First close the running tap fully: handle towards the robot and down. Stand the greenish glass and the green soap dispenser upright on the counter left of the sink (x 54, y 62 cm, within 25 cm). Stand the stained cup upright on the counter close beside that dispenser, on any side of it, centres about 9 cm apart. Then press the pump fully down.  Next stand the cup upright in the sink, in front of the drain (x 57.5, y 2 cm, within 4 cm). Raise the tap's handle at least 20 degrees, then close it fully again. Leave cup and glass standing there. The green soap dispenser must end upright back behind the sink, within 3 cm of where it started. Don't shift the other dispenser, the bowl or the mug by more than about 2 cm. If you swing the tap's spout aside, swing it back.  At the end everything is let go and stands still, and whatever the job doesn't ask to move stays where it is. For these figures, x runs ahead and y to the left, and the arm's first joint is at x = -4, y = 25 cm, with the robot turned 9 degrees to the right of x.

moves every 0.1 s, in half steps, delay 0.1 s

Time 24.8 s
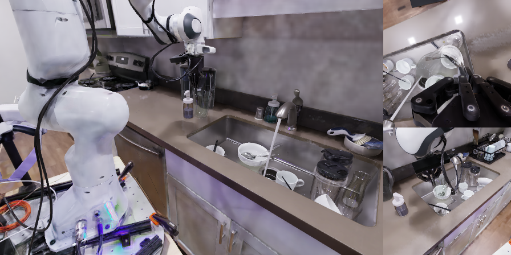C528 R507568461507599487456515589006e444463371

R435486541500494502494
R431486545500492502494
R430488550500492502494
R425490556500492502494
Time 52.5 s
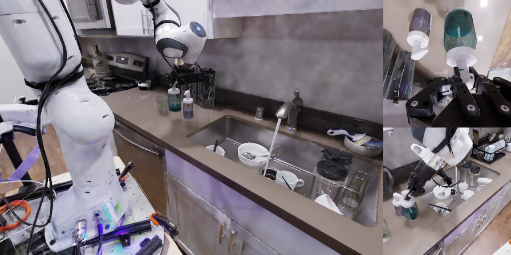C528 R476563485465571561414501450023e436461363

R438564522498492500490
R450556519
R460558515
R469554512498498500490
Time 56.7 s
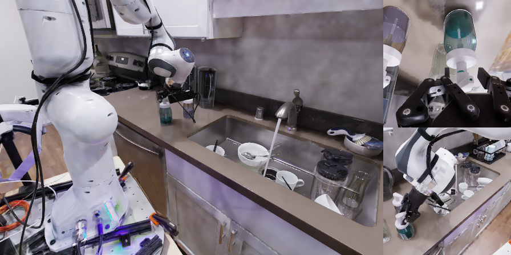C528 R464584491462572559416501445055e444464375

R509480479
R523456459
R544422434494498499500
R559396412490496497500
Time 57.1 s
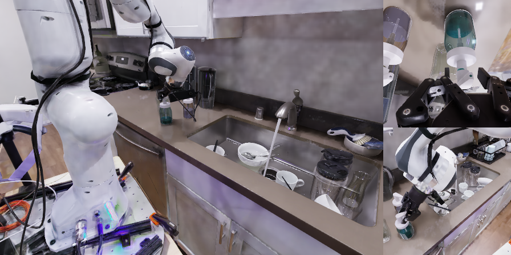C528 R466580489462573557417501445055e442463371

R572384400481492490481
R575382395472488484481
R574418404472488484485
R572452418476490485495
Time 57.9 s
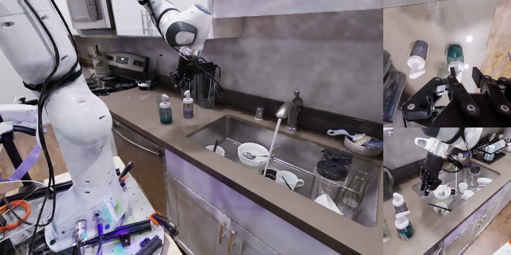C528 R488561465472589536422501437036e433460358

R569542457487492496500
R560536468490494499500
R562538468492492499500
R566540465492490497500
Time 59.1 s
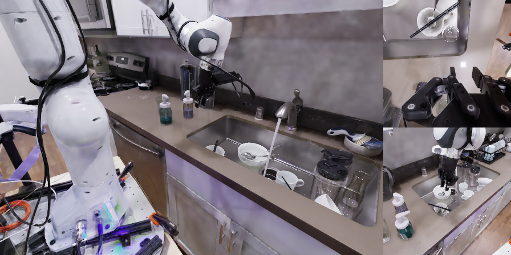C528 R512577444481597517426497432036e443462362

R584552463493490491500
R571546471495490493500
R572548468493490493500
R576548466493490493500
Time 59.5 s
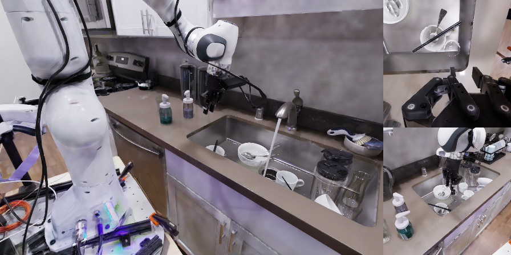C528 R521582438485598511428497431036e448463364

R584552461491488491500
R570546469493490495500
R572550468493490493500
R576552466493490493500
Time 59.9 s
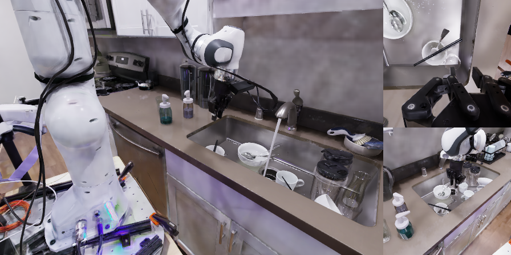C528 R530587432489599506430496429036e453464366

R583556459491488491500
R570548467493490495500
R572550464493490495500
R576552462493490493500
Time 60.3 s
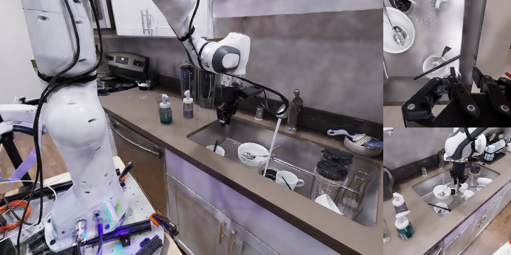C528 R538593425494600500432496427036e458466368

R583558457491490491500
R570552465493490493500
R572554462491490495500
R575554460491490493500
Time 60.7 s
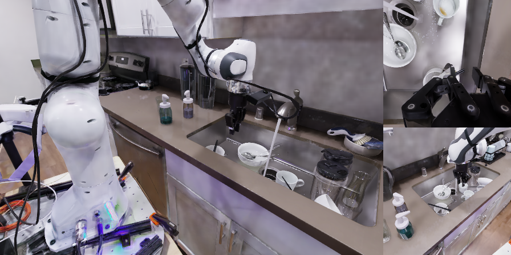C528 R547598419499600495433495426036e463469370

R583558455491488491500
R570552463493490493500
R570558465491490493500
R574562464489490493500
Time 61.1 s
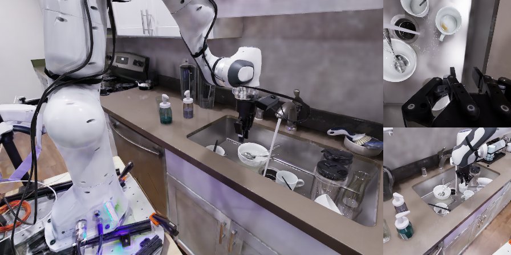C528 R556603413504599490435495424036e469472371

R582568461489488489500
R570562469491492491500
R569570473489492491500
R572574476489492489500
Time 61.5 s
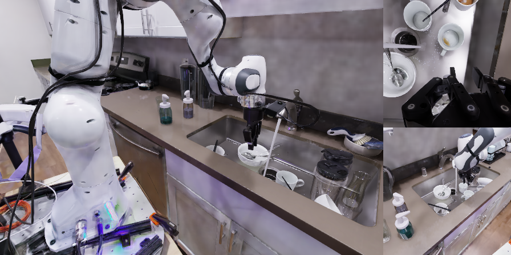C528 R565610407509598484439494421036e474476374

R572578480486492488500
R566574483488492487500
R557568488489494489500
R551560491491494491500
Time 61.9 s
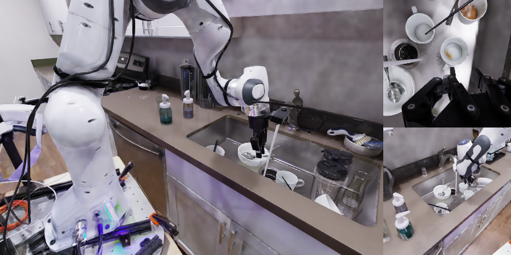C528 R573618404516596479441493420036e480481377

R545552492493494493500
R539546493493496493500
R535540491493496495500
R531538492495496495500
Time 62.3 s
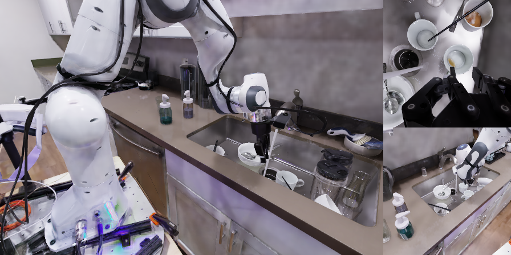C528 R578622403520595477442492419036e483485380

R527536492495496495500
R527536492495498495500
R525536493496498497500
R523532493496498497500
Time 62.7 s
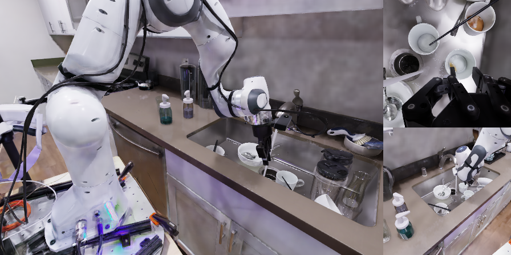C528 R580624403522594475443492418036e484487381

R519528493
R515524494
R512522496
R512520496
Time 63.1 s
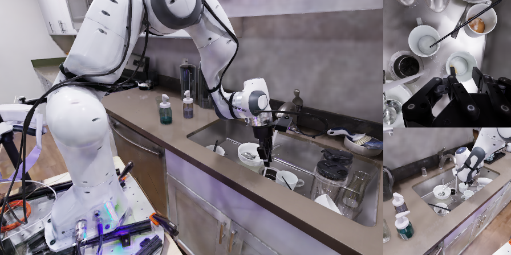C528 R581625402523594475443492418036e485489382

R510520497
R508514497
R504508499
hold
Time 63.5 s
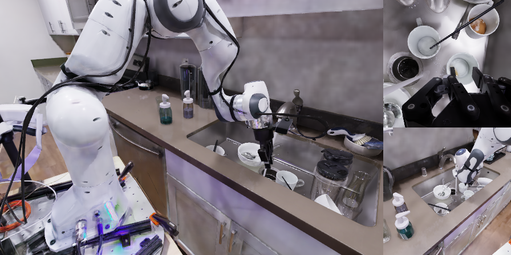C528 R582628402524594474443492418036e486490383

hold
R498496500
R498496498
R496496499
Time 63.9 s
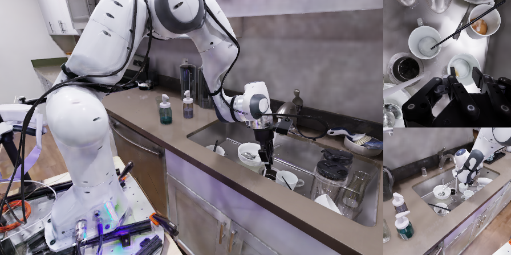C528 R582628402524594474443492418036e487491384

R496498499
R496498499
R496498499
R496498499
R496498499
R496498499
R496498499
R496498499
R496498499
R496498499
R496498499
R496498499
R496498499
R496498499
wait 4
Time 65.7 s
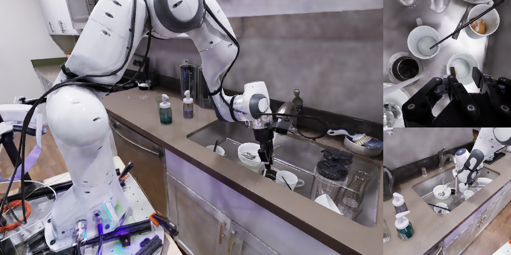C528 R582628402523594474443492418036e487491384

hold
R504528512
R507556523
R507556523
R516580528
R526594531
R530590528
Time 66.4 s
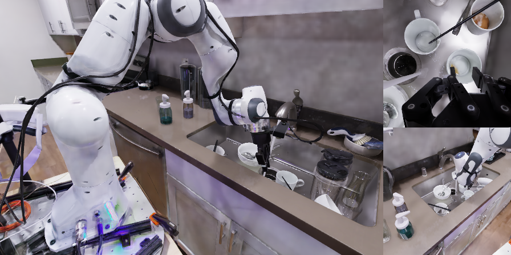C528 R580635403522594474445490417036e488494386

R535594520
R540596509
R541588503
R540580497
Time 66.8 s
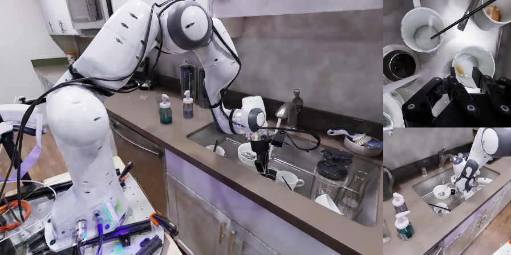C528 R581646404522594474445490417036e492502388

R536560499
R531540502
R527526507
R523518509
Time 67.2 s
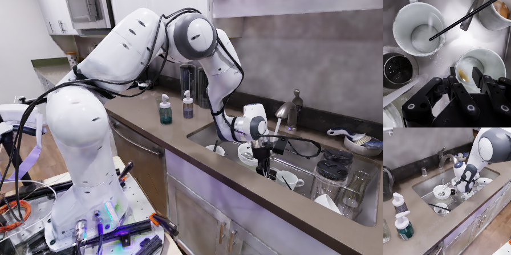C528 R583651403522594474445490417036e495507389

R521518507502502498464
R519520508502502498464
R515520504502502498467
R511518505502502500477
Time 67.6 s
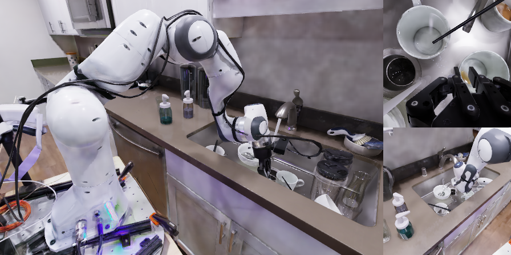C528 R586652404524594474444491418010e496508389

R504512503502502500487
R500508500500500500493
R494508501500500502494
R494508501500500502494
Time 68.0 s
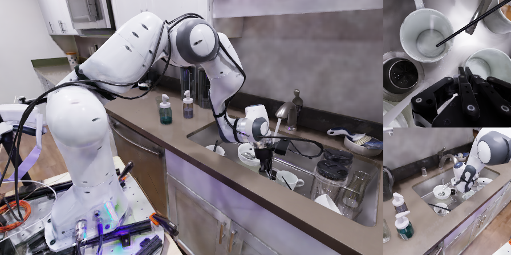C528 R587652404524594474444492418006e496509389

R494508499
R494508499
R494508499
R494508499
R487484506
R482460515
R475418511
R471378506
R470356486
R465346464
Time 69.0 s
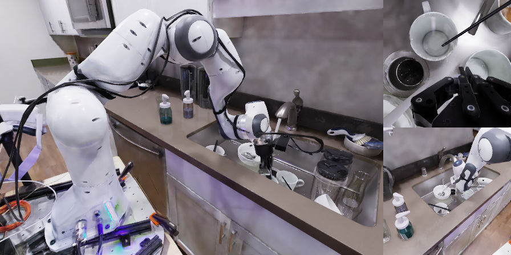C528 R588644407525594476443494418006e494505388

R461378461497500506494
R459416467497498506494
R459450477497496506494
R460468485497496506494
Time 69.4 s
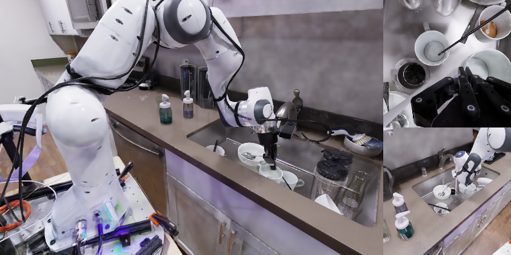C528 R588632403525594476442495419006e491496385

R464474489495496507494
R471472492497496506494
R477468491497496504494
R485468494
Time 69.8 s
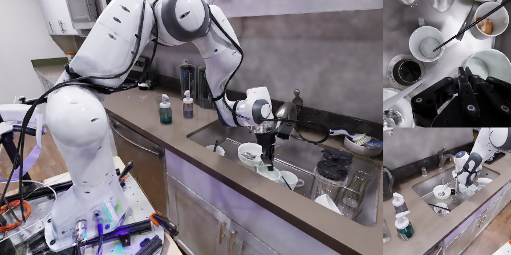C528 R584632402523594475443492418006e489494384

R493476495
R498488498
hold
R502506502
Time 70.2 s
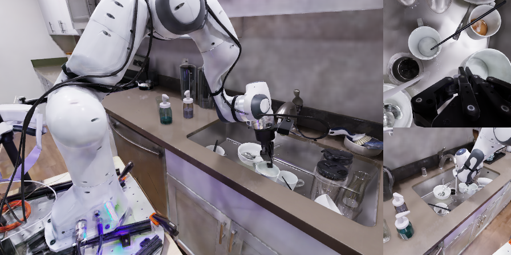C528 R583628402523594474444491418006e487491383

R504508501
R506508501
R506506501
R506506501
R506506501
R508506501
R508506503
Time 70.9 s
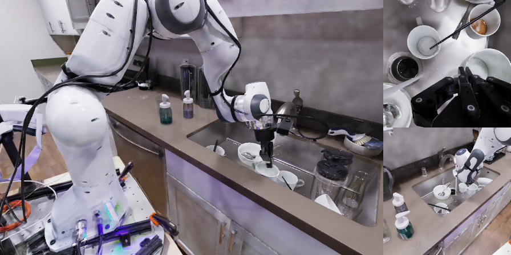C528 R582628401523594474444491418006e487491383

R508504503
R508502503
R508500503
R506500501
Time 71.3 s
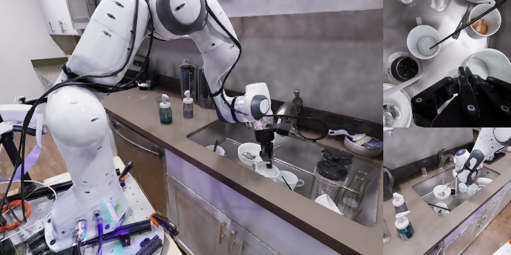C528 R583629402523594474444491418006e488491383

R504500501
hold
hold
hold
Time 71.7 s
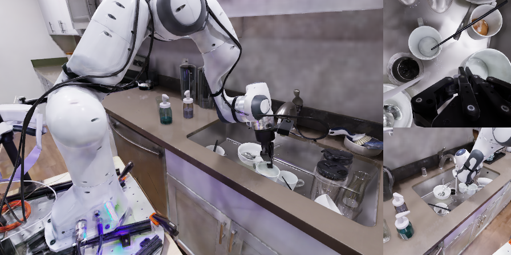C528 R583629402523594474444491418006e487491383

hold
R489474506500512500494
R475450511500522500494
R456412520500536500494
R435378529500546502494
R422356534500552502494
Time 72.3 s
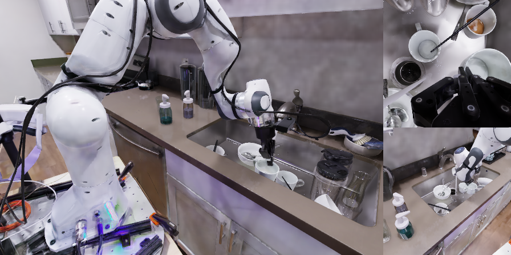C528 R582622404521593471433492426006e484488383

R414348534501554504494
R407356532501554504494
R403366531503556504494
R399386533503556504494
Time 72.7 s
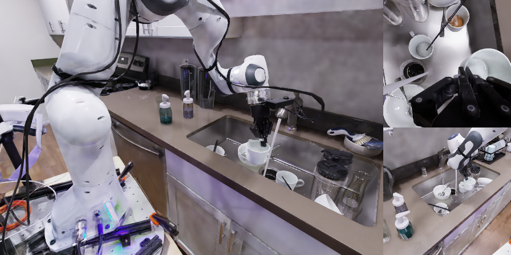C528 R572601409513593466415493447006e475479381

R396400538503556504494
R395420542503552504494
R397436544503548506494
R408452538503540506494
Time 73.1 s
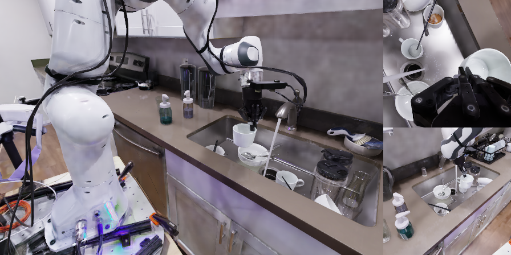C528 R560589415504593465404494472006e468474380

R408464540501538506494
R405470545501540506494
R407474545503538506494
R402478549503536504494
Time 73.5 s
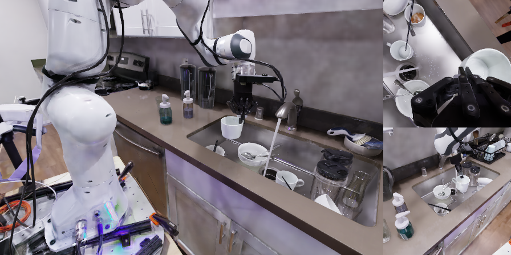C528 R549585421497593465401493491006e464472380

R400482550503536504494
R394488550503536506494
R387492549503536506494
R385496545503536506494
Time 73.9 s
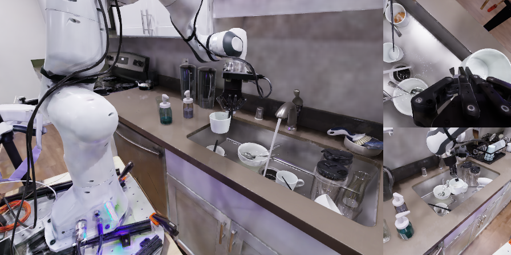C528 R538585430491594466401494509006e462472381

R383498544501536506494
R405496529501528506494
R405496529503528506494
R403496531503530506494
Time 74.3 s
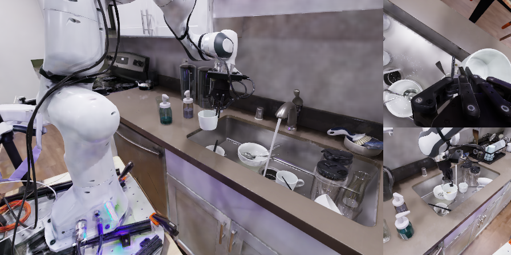C528 R527586437486594468403494524006e459471382

R392496536503534506494
R409494528503526504494
R405494529501526504494
R401494531503528504494
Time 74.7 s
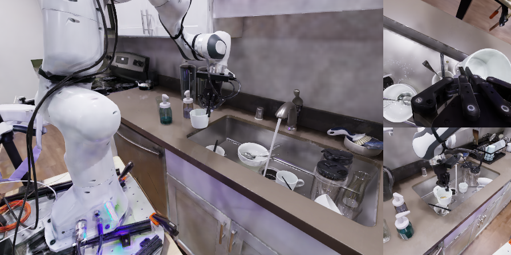C528 R517587443482594470407494538006e458471382

R394496538503534506494
R411494528503526506494
R411498530503528504494
R407504532504532503494
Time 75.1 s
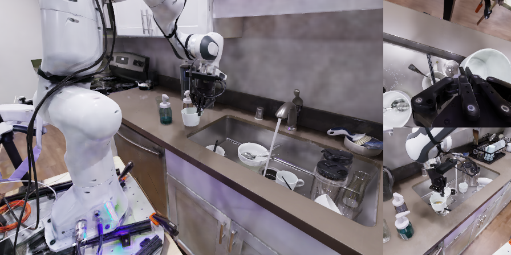C528 R505588450477593473415494552006e455470383

R406506535504534503494
R404514539504540501494
R405522543504546501494
R425516530504536501494
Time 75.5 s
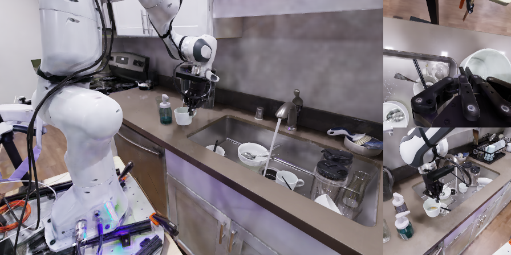C528 R495591456473594478425494566006e454470384

R429524527504538501494
R435530529504538501494
R445526523504532501494
R452530520504522501494
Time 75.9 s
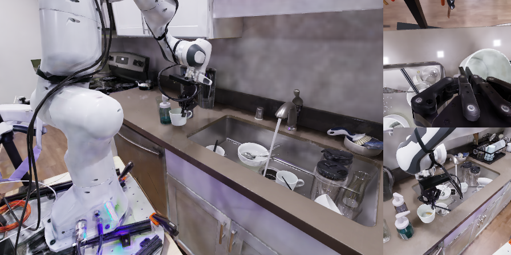C528 R488595460470594483437494578006e453470385

R460534519504512503494
R466536519504508503494
R468534518503506504494
R474530514503506504494
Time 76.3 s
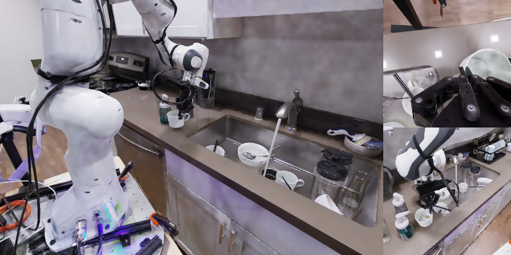C528 R485599462469594485440493580006e453471386

R477526511
R479520509
R481518507
R481518507
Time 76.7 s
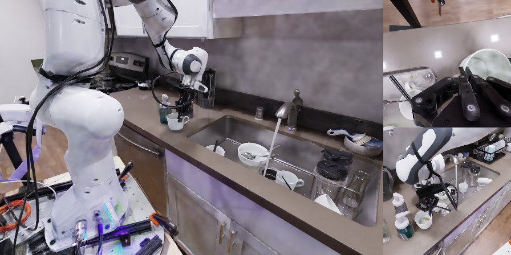C528 R485603463469594485441493581006e454472388

R481518507
R481516507
R480516505
R480516505
R480516505
R480516505
R480514505
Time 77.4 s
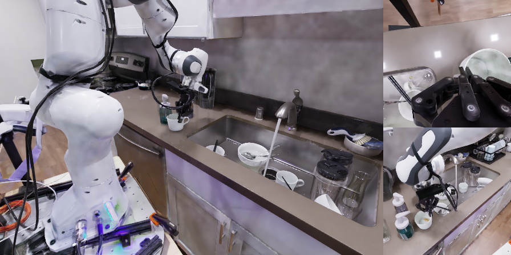C528 R485604463468594486442493581006e454473389

R482514502
R488512498
R491510495
R493510495
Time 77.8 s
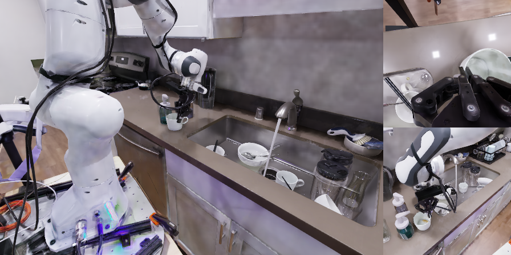C528 R483604464468594487443492582006e454473389

R493510495
R493510495500498500530
R493510495500498500530
R493510495500498500528
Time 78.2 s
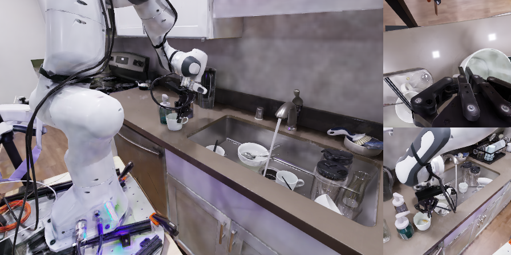C528 R483605464468594487443492581017e454473389

R496502497500498500519
R502494500502500500509
R504488501
R504488499
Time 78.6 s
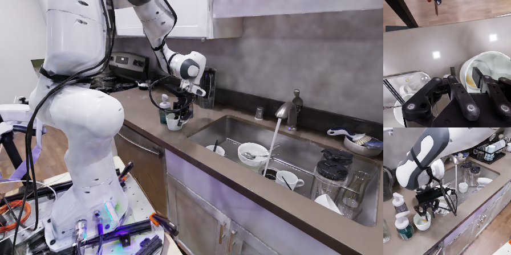C528 R482607464468594486442492581036e454473390

R504488497
R504490497
R502492498
R501494496
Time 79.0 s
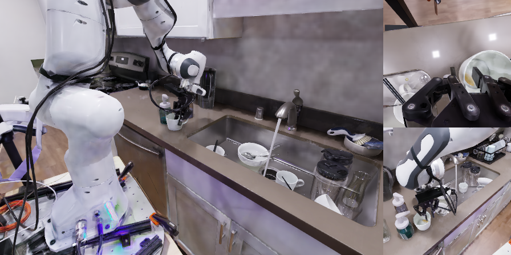C528 R482606464468594487442492581036e454473389

R501498494
R510470497
R518442502
R512402517499508496500
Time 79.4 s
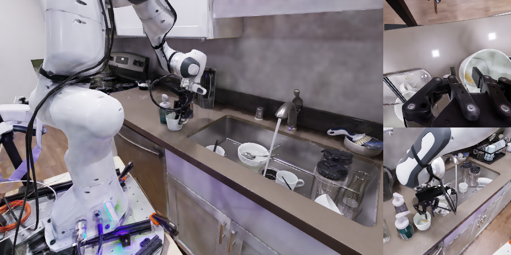C528 R484604464468594488443491581036e453472387

R502370530501516490500
R481354543500528482464
R464352547499538474464
R448362549498542470468
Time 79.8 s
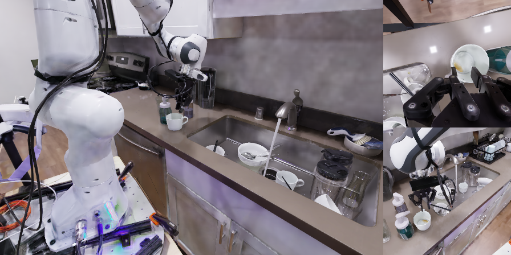C528 R484584471473596495452491587022e448467380

R442372552498544468478
R439410554496542470488
R445446554494538472500
R453476555495532476500
